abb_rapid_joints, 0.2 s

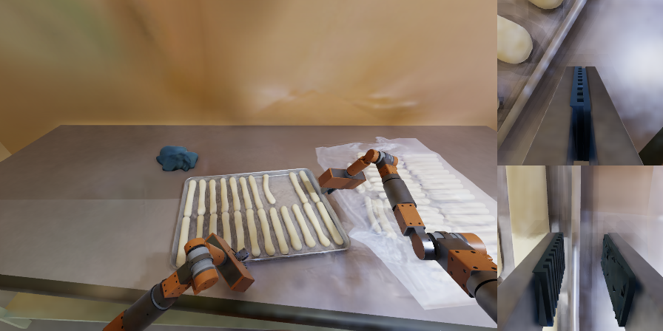R joints 154 -76 -98 -32 30 80 -13, 716 -354 50, 31 23 -92, 11 -97 -21, 23. L joints -98 -98 152 -115 1 101 -11, 366 25 49, 26 -33 -91, -79 -61 0, 0. Torso joints 256. Base. Camera 57 0 730, 78 1 -63, 0 -100 0
T_ROB_R: MoveAbsJ [154.4,-75.6,-98.3,-31.9,29.8,79.9,-13.1], vmax, fine, tool0;
T_ROB_R: g_MoveTo 23.1;
T_ROB_L: MoveAbsJ [-98.5,-97.6,151.9,-114.6,0.6,100.9,-10.6], vmax, fine, tool0;
T_ROB_L: g_MoveTo 0.0;
Set_torso [256.2];
Set_base [0.0,0.0,0.0];

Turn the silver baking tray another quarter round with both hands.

T_ROB_R: MoveAbsJ [154.1,-76.1,-97.0,-31.5,28.9,79.6,-13.5], vmax, fine, tool0;
T_ROB_R: g_MoveTo 22.3;
T_ROB_L: MoveAbsJ [-96.0,-99.5,149.6,-114.0,3.0,100.8,-6.8], vmax, fine, tool0;
